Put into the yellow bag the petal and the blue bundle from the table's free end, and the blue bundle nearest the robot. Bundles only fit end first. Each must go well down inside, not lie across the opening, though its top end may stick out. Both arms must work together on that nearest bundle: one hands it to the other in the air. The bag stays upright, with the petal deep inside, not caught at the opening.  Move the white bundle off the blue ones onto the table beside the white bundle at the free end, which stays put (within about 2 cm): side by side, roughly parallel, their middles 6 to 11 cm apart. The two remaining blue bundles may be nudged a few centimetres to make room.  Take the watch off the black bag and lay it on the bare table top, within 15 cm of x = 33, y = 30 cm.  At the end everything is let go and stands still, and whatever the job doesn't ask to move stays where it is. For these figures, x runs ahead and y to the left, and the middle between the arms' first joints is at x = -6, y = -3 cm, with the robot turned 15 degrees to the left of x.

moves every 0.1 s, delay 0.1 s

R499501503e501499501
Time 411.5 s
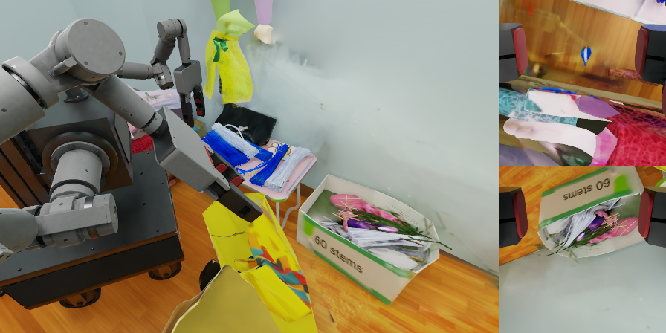C539 R495622371553582520463501593106e411542287 L426673564502600497463498407106e383610589

R497503512501499501500e502497504 L499501502
R495506523503498503500e504494508 L499501502
R492509535505498504500e506491513
R488513544506497505500e509489517
R485516552507497507500e512487522
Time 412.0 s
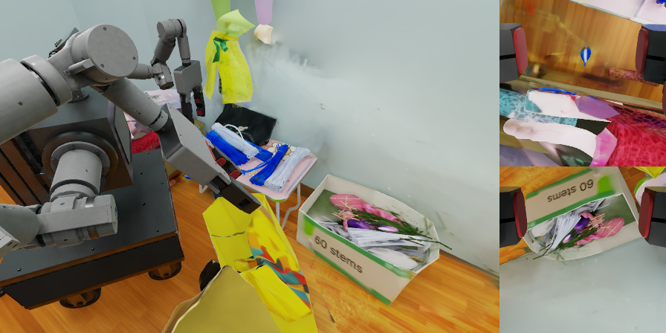C539 R492625385549583527460494591106e414539292 L426673564502600497463498407106e383610589

R482519559508498508500e515485527
R479521566509498509500e517485531
R477522570510499511500e519486535
R475524572511500512500e521488538
R474525573512502512500e522490540
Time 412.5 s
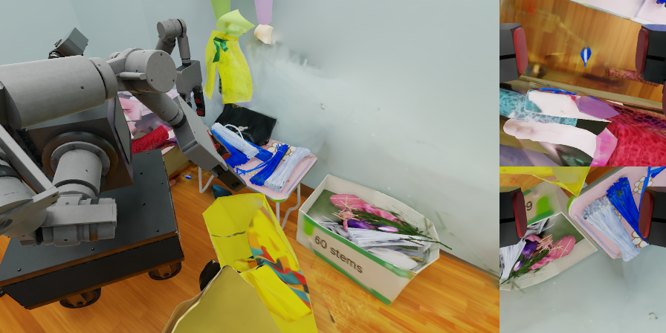C539 R482636420533584543461471587106e422532309 L426673564502600497463498407106e383610589

R475525572512504513500e523493543
R477525570512506514500e524496545
R481526566512508513500e524500547
R485528562511510513500e523503548
R489529556511512513500e523507548
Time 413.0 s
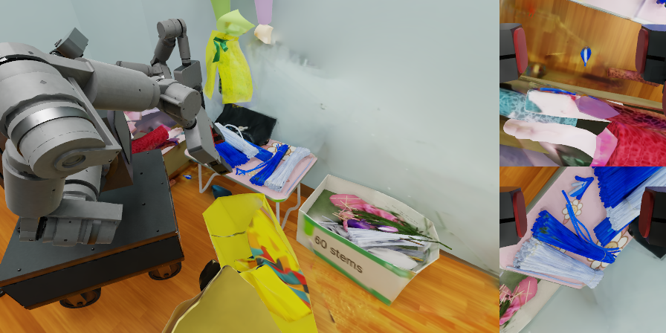C539 R472650457520579558481445581106e434531332 L426673564502600497463498407106e383610589

R494530550510513511500e522511547
R499532542508514510500e520514547
R502534535507515509500e517516545
R505535528507515508500e515519543
R508535520506515507500e515521539
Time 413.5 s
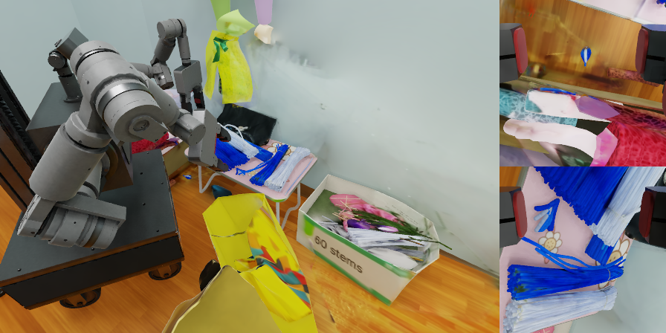C539 R473667478523572565513431572106e444537356 L426673564502600497463498407106e383610589

R508535511504515505500e512521537
R509533506503514503500e508521534
R509532500502513503500e506520531
R508528498501512502500e504519526
R507524496501510501500e502517523
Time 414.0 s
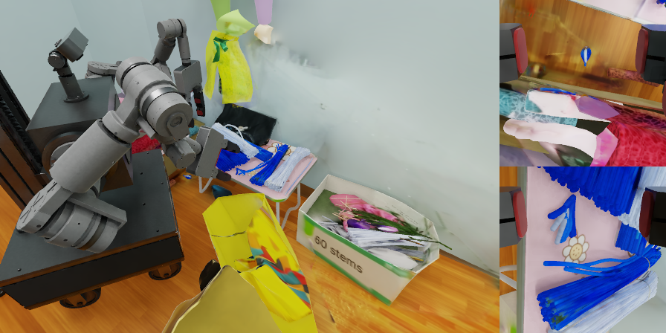C539 R479684480535571561534429562106e448548373 L426673564502600497463498407106e383610589

R506520493501508501500e501514518
R504515495500506500500e501512514
R502511496500505500500e500509511
R501506497500503500500e500505506
R499502500e500502502
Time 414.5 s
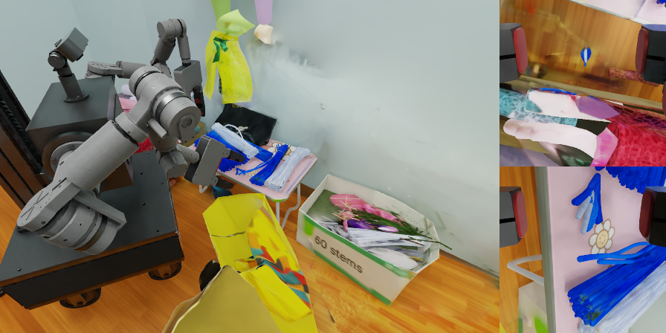C539 R481691477542570558540429558106e449554381 L426673564502600497463498407106e383610589

hold
hold
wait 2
R501509500e507509503
R503529499e520528509
R501543499500499500500e527543513
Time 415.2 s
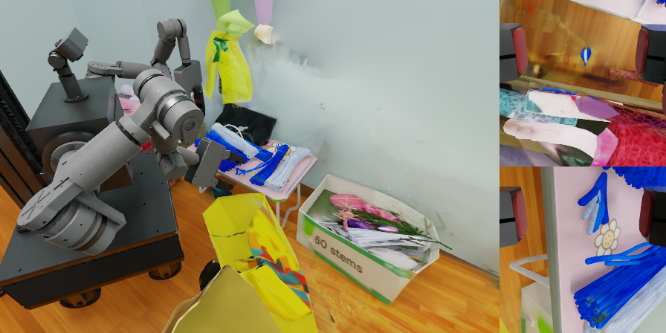C539 R482697477542570558540429558106e452558383 L426673564502600497463498407106e383610589

R498536499e521536509
R496517500e509516504
R499504500
hold
hold
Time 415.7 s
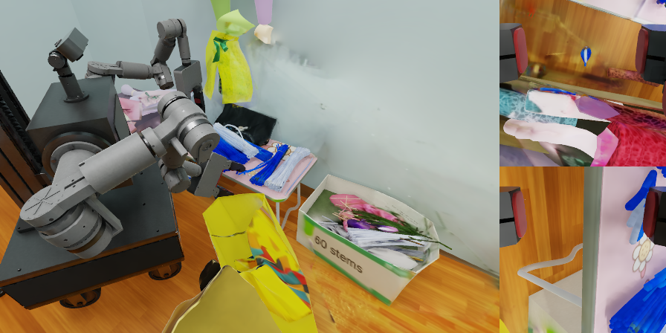C539 R481706477541570558540429558106e458568386 L426673564502600497463498407106e383610589

hold
R491500490500499500500e499497499
R476500471500497500500e494492500
R472500468500497501500e492491501
R485499484e496496501
R498499498
hold
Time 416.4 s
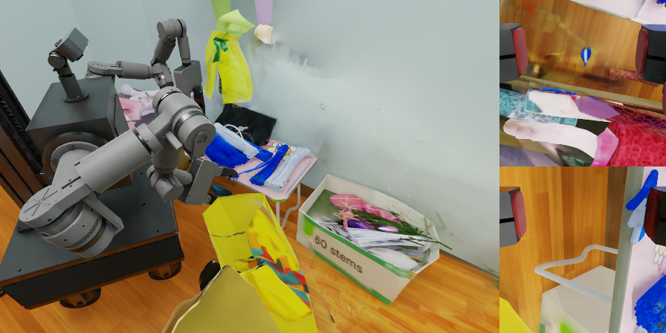C539 R473706467539571559538429559106e456567386 L426673564502600497463498407106e383610589

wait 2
R502498502502500499500e502505502
R508494509505501496500e505515506
R513488516509502493500e507525510
R513484517511502493500e507530511
R509484514510502494500e506527509
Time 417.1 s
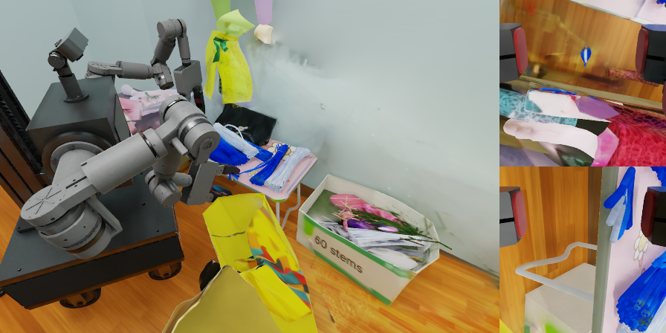C539 R477701472545560566533420550106e458574389 L426673564502600497463498407106e383610589

R505487510507502496500e503519507
R501495504503501498500e501508503
hold
hold
hold
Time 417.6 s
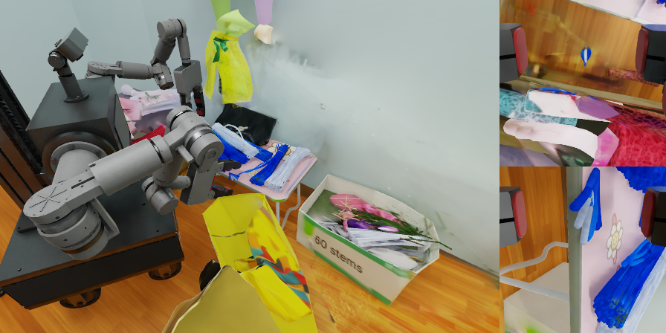C539 R478698474549554569531416544106e460579390 L426673564502600497463498407106e383610589

hold
R500503498498500501500e501496497
R499511492494500503500e503489491
R496518487490499506500e505482486
R492518486489498507500e506478482
R488512489491497507500e505481483
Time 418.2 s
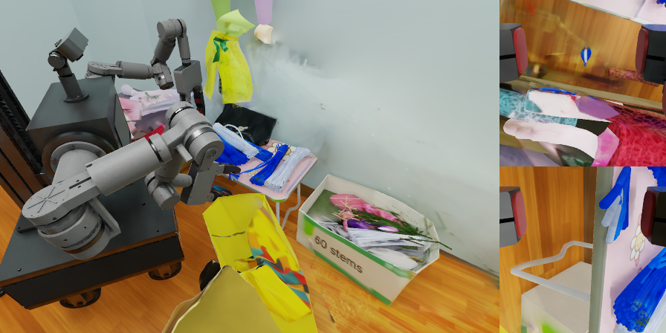C539 R476705470543566562535425555106e461575387 L426673564502600497463498407106e383610589

R490506493495498505500e503487488
R496502497498500502500e501494495
hold
hold
hold
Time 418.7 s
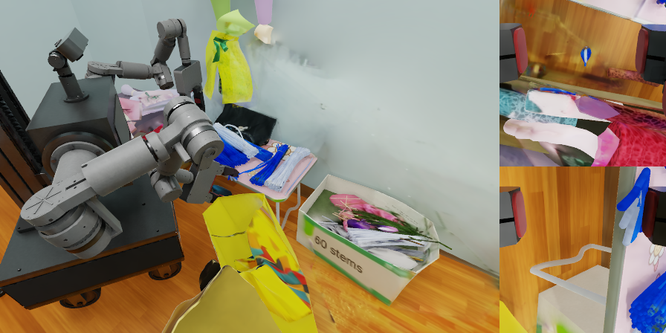C539 R474706469540570559538429559106e462570383 L426673564502600497463498407106e383610589

hold
R499500499e500499499
R497500496e498498500
R497500495e497497501
R498500498e499498500
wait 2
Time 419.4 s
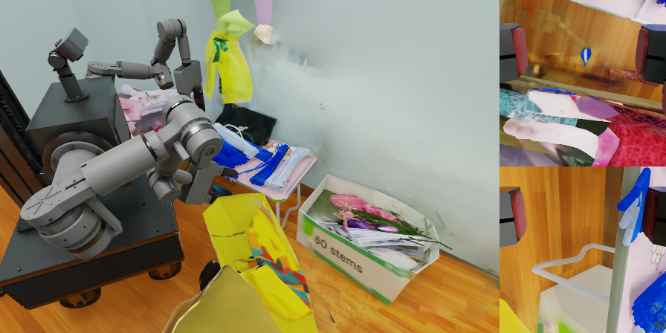C539 R474706467540570559538429559106e462572384 L426673564502600497463498407106e383610589

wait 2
R502499502501500499500e503504499
R509494508505501496500e505513503
R514488514509502494500e505523508
R513484517510502493500e505527510
R509483515510502494500e504526509
R504487510508501496500e502519506
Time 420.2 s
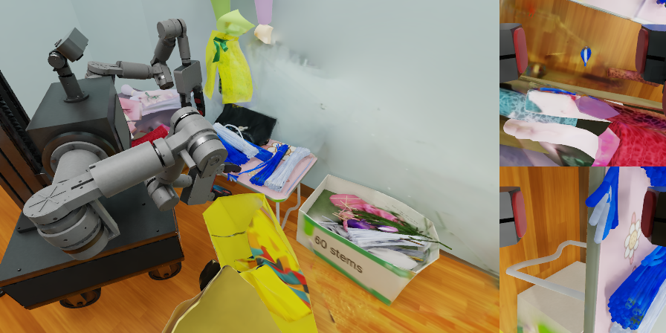C539 R479700473548557567532418547106e463579387 L426673564502600497463498407106e383610589

R501494504503500498500e500508503
hold
hold
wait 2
R500499500500500500495
R499498499500500500495
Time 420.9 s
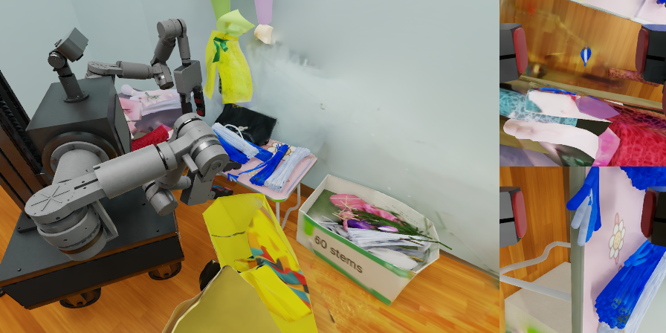C539 R479698474549554569530416545094e464583388 L426673564502600497463498407106e383610589

R499498500500500500493e507506495
R500499500500500500493e507506495
R500500499500501500493
R500500500500501500493
R501500500500500500493
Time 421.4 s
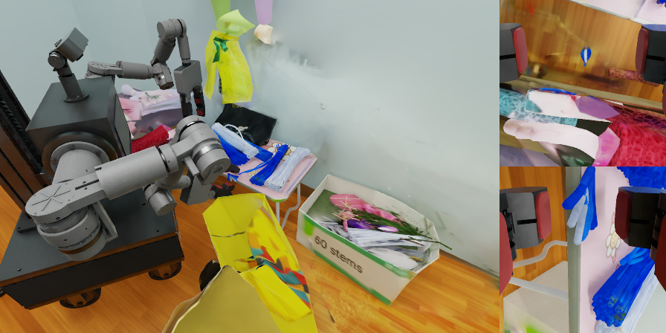C539 R479698474549554568530416545084e465584387 L426673564502600497463498407106e383610589

R500500500500500500493
R499500500500500500493
R500500500500500500493
R501500500500500500493
R500500500500500500493
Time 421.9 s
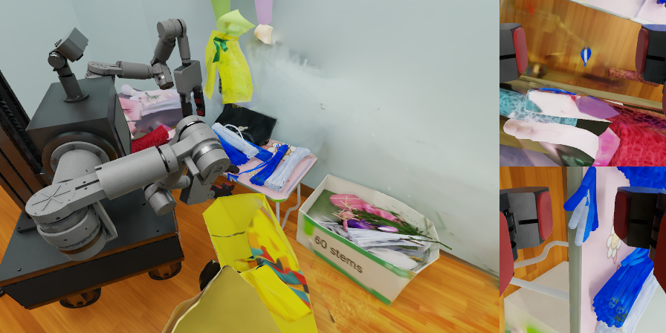C539 R478698474549554568530416545044e465584387 L426673564502600497463498407106e383610589

R500500500500500500493
R500500500500500500493
R500500500500500500493
R500500500500500500493
R500500500500500500493
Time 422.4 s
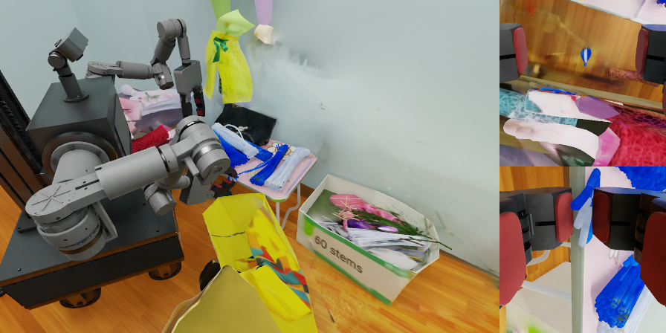C539 R478698474549555568531416545038e465584387 L426673564502600497463498407106e383610589

R500500500500500500493
R500500500500500500494
R500500500
R500500500500500500521
R499501500500500500521
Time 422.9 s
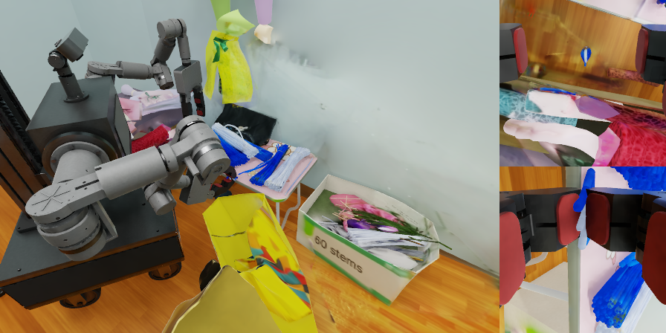C539 R479697475549554569530416545027e465584387 L426673564502600497463498407106e383610589

hold
R500499499500500500493
R499499498500500500493
R499499499500500500493e507506495
R500500500500500500495e507506494
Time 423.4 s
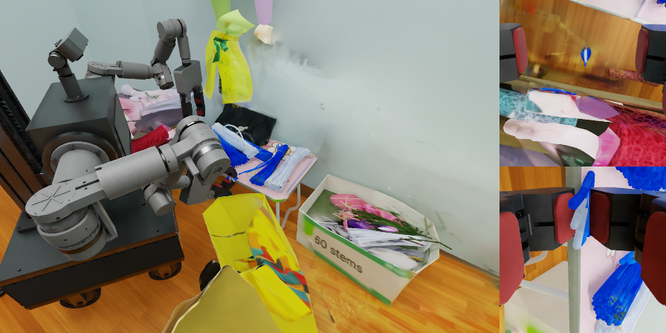C539 R478698474549555568530416545014e466585387 L426673564502600497463498407106e383610589

R500501500500500501495
R500500499500500500495
hold
hold
hold
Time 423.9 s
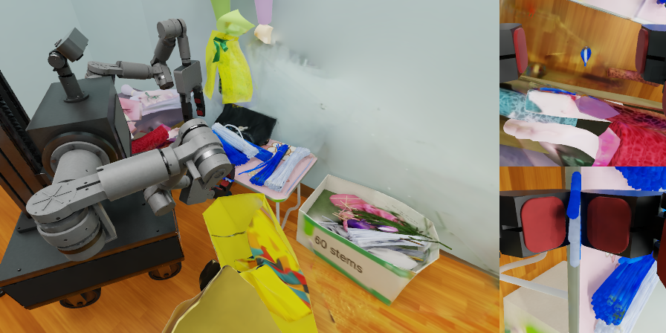C539 R478697474549554568530416545001e467582384 L426673564502600497463498407106e383610589

hold
R499477498494500505500
R498454496488500509500
R503444489487500509500
R505445482487500510500
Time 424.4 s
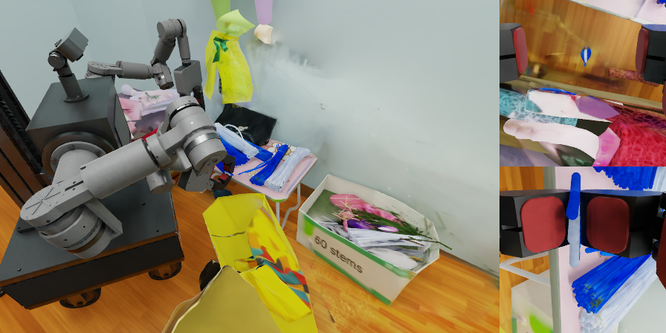C539 R478683471542568560538427557001e463563374 L426673564502600497463498407106e383610589

R501470489493500507500
R501490499e484485495
Re492495503
hold
hold
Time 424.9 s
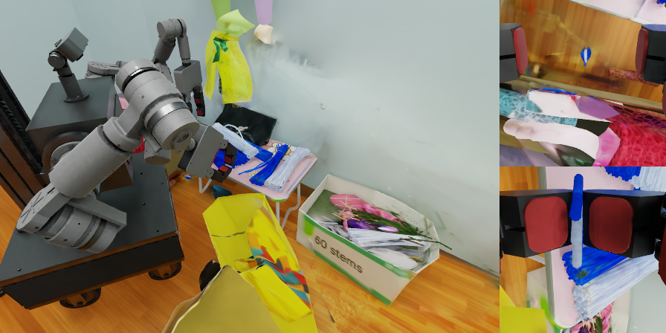C539 R479675468538574555542433561001e453544362 L426673564502600497463498407106e383610589

hold
R500500501e498499502
R499500503501501501500e497499501
R498499507502501503500e497498501
R498497512503500504500e496497499
R498496514503500505500e495496499
R496495516504500506500e494496499
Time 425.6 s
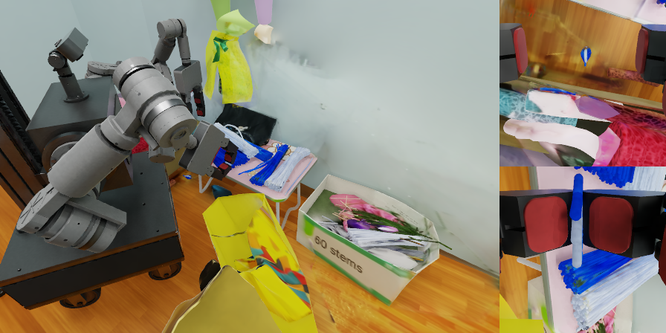C539 R478674473535574557547433558001e451543362 L426673564502600497463498407106e383610589

R495494517504501508500e493495499
R495493515503500508500e492494499
R496493513503500509500e491494499
R496492511502500509500e491494499
R496492506501500509500e490494499
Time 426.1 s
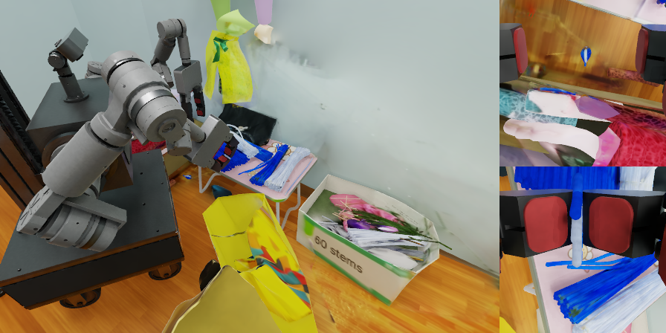C539 R476670481524575562558438553001e447540361 L426673564502600497463498407106e383610589

R496492501500501510500e490494499
R496493495498501510500e487493500
R497492490496502510500e488494499
R499493483495502509500e489494499
R501494476493503509500e488494498
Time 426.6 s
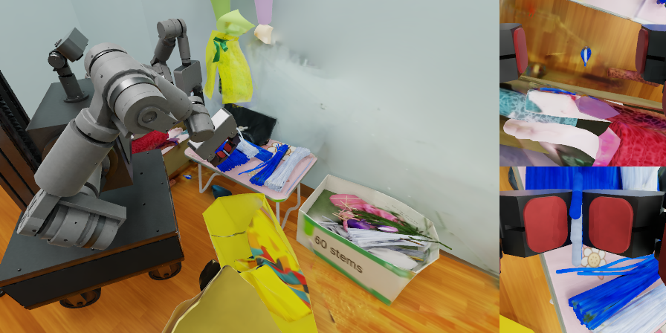C539 R475666477511581558570452553001e442537360 L426673564502600497463498407106e383610589

R502493471492505509500e489494499
R504492464491505508500e488494498
R505491459490506507500e489495498
R505490456489508506500e489495497
R505489454489509506500e490496498
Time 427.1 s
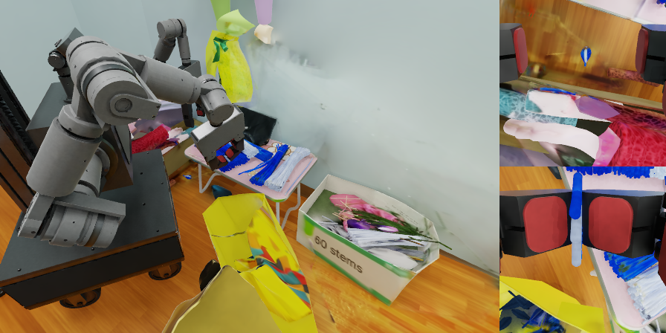C539 R477662458504590543582472551001e436534359 L426673564502600497463498407106e383610589

R506488452489509505500e490496498
R505487453489509504500e491497499
R504486454490509504500e491497499
R503486457491509503500e492497499
R502487462491509503500e493498499
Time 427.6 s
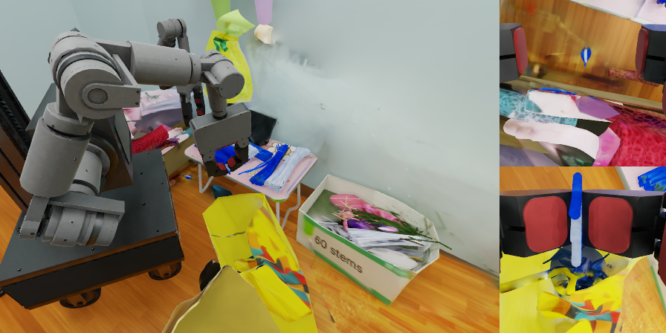C539 R480655433502597524591488539001e431533358 L426673564502600497463498407106e383610589

R501487467493508502500e495499500
R501490474494507501500e495498498
R500492481496505501500e497499499
R500495489498502501500e498499500
R500498495e499500500
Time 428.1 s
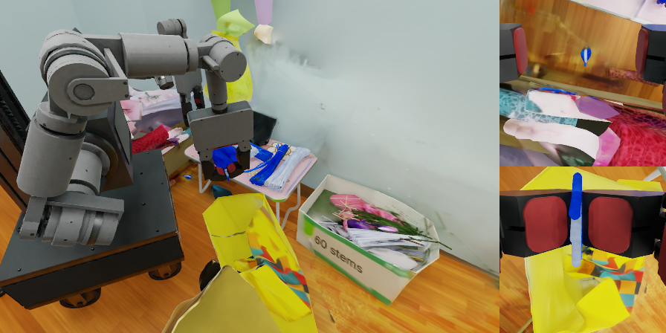C539 R480650421501599515595494531001e429532358 L426673564502600497463498407106e383610589

hold
hold
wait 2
R502508500e502501502
R507528502e512506506
R511553502499499501500e525512510
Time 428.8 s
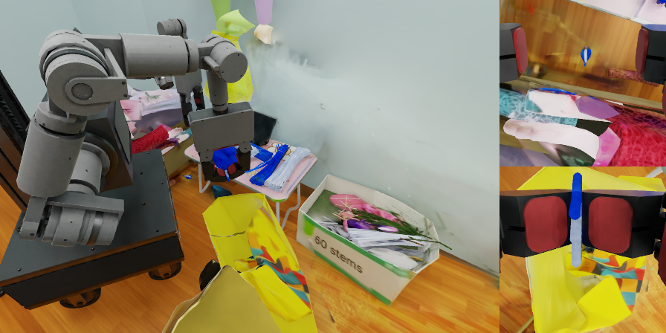C539 R482655422501599515595494530001e433534359 L426673564502600497463498407106e383610589

R511573500498497502500e536520514
R506585496498497503500e540525515
R498586493498497503500e538527514
R491577491498497502500e533527512
R489561491499497502500e525522508
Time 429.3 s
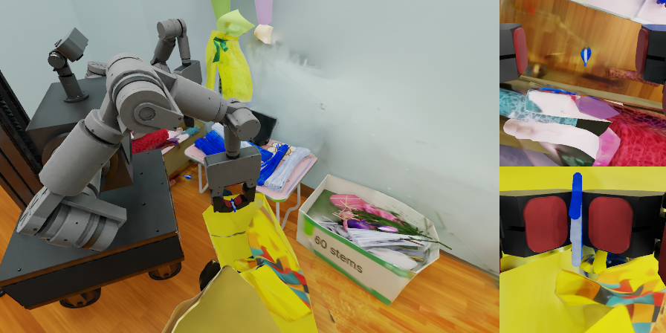C539 R483697419496599511594499535001e448544365 L426673564502600497463498407106e383610589

R492537493e515515505
R497514497e505505502
R499502500
hold
hold
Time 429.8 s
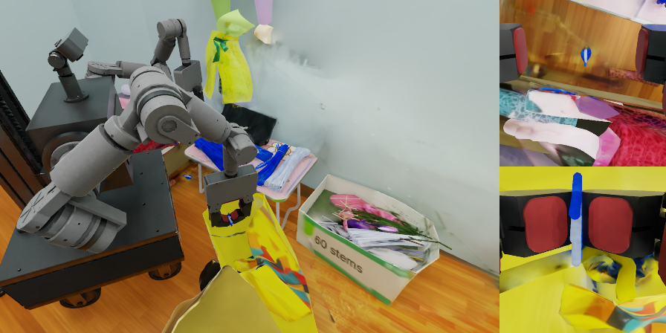C539 R481707417495599511593501537001e454549367 L426673564502600497463498407106e383610589

hold
R500500500500500500540
R500500500500500500540
R501500500500500500540
R500500500500500500540
R500500500500500500540
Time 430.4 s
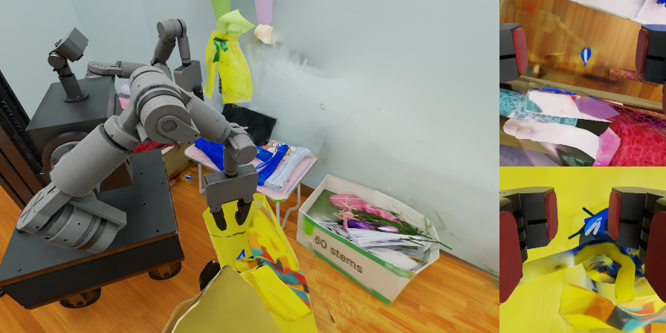C539 R481707417495599511593501537080e454549367 L426673564502600497463498407106e383610589

R501500500500500500529
R500500500500500500510
hold
hold
hold
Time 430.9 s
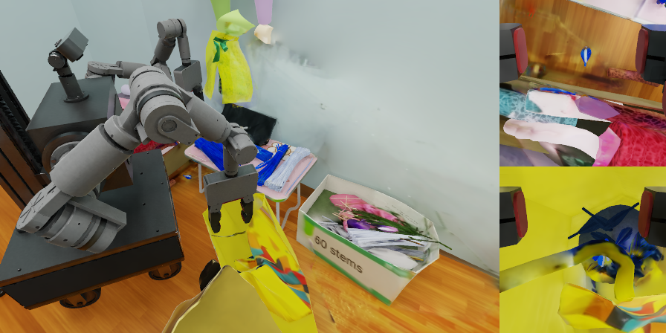C539 R481707417495599511593500537106e452547366 L426673564502600497463498407106e383610589

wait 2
R500477500
R500454500
R501447499501500500500
R501447498502500500500
R501448495506501502500
R501448492509501503500
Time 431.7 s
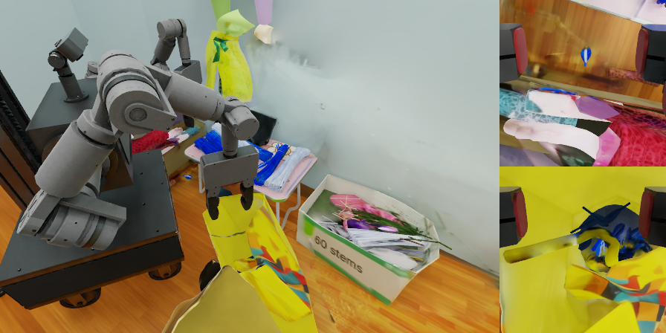C539 R481680417493599516593500537106e445539356 L426673564502600497463498407106e383610589

R503448488511502503500
R503448486513503504500
R502449486514502504500
R501449485514502504500
R502449485515503504500
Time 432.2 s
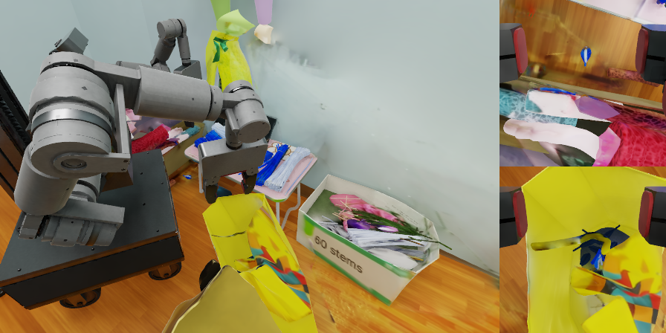C539 R481653410488592538594499534106e442535329 L426673564502600497463498407106e383610589

R502449486515503505500
R502448486514502505500
R502449485514502504500
R501450485515502504500
R501449486515502505500
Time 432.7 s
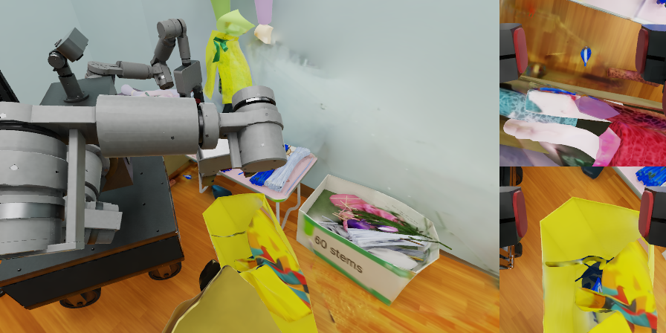C539 R483626402483577562596498529106e439539306 L426673564502600497463498407106e383610589

R502449486514503505500
R501449486514503504500
R501449485514502504500
R501450485514502505500
R501472492508501503500
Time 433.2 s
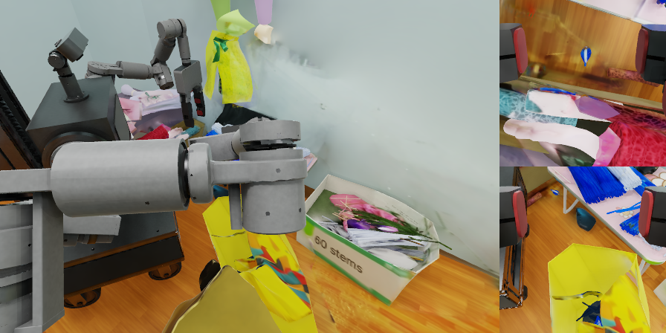C539 R484598394481556580597499524106e438546294 L426673564502600497463498407106e383610589

R500494498
hold
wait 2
L506499489499503499500e506501496
L522498459497512495500e520503484
L537495424495521492500e534506470
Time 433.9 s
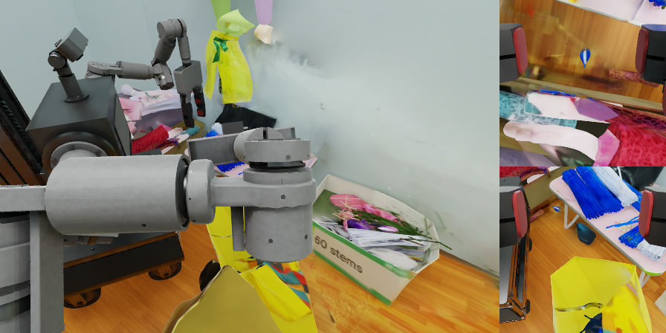C539 R484596393480554582597499524106e439547292 L430673557504600495456498410106e388611585

L540490399493527490500e543505457
L531485392492528489500e540505453
L519483404493524490500e531503457
L508488437495516493500e519501472
L502495475498507497500e507501489
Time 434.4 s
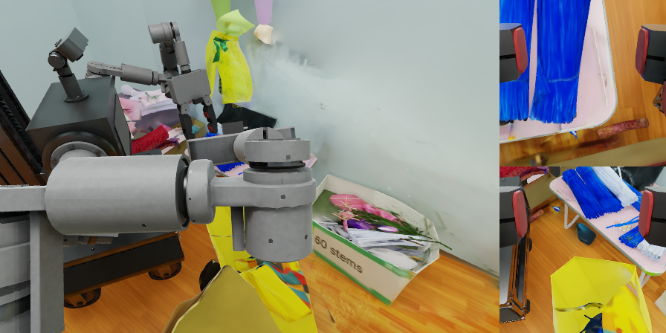C539 R484596393480554582597499524106e439547292 L443666508516596479421499438106e403613568

L501499496
hold
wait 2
L505518499502499502500e501507497
L513554498506500505500e502523493
L513562499506501505500e501526492
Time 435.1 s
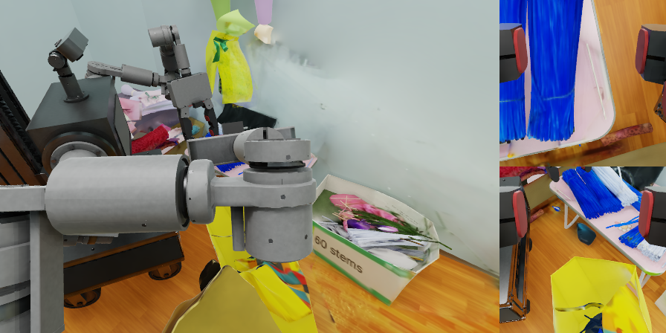C539 R484596393480554582597499524106e439547292 L446676508513598483421500438106e405615565

L506533500503501503500e500515496
L502507500
hold
hold
hold
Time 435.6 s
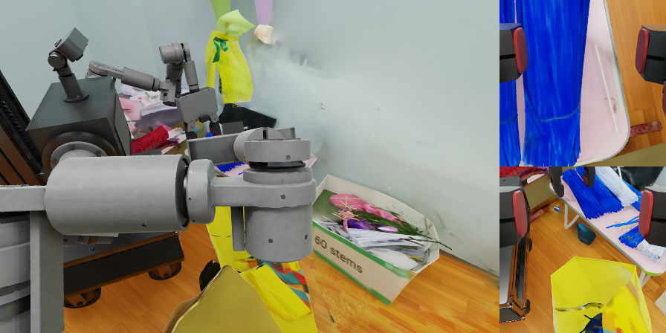C539 R484596393480554582597499524106e439547292 L448685508510598485421499439106e405621563

L493500494e500501499
L480502484e501503498
L477504483e501504497
L487503492e500503499
L496501498
hold
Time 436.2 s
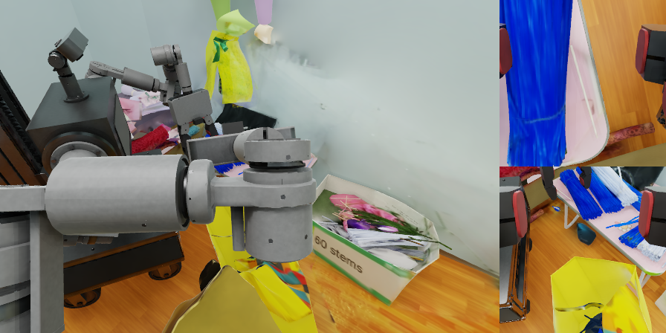C539 R484596393480554582597499524106e439547292 L442685503511598485420500439106e405622562

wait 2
L496501497e500500500
L491501494e501500499
L490501493e501500499
L494501496e500500500
L497501498
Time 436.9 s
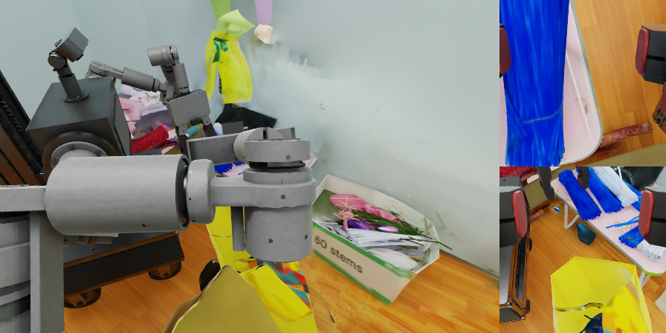C539 R484596393480554582597499524106e439547292 L440685501512598486420501439106e405621562

L497501499
L498501499
L498501499
L498501499
L498501499
L498501499
L498501499
L503499506e498499504
L513496520e495495512
L515495523500499500500e494494513
L507498513e496497507
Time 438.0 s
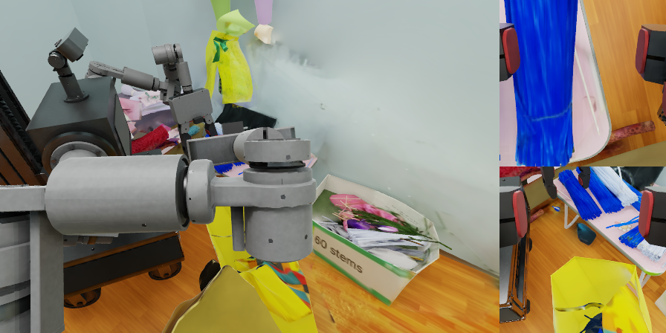C539 R484596393480554582597499524106e439547292 L443684507511598485421499439106e404620564

L501500503
hold
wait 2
L503509499e499506500
L507526498e496518500
L507530498e494521500
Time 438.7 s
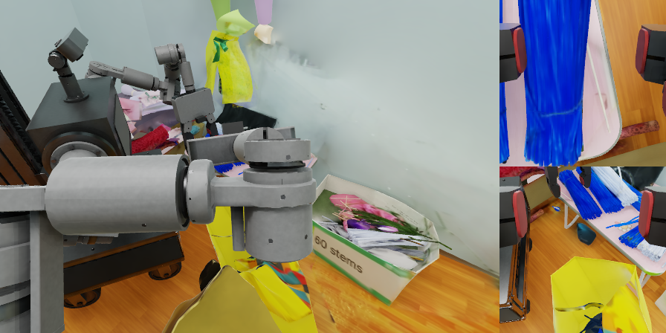C539 R484596393480554582597499524106e439547292 L446688508512598486421501438106e403622566

L502516499e497511500
L499528497e495518500
L498510499
hold
hold
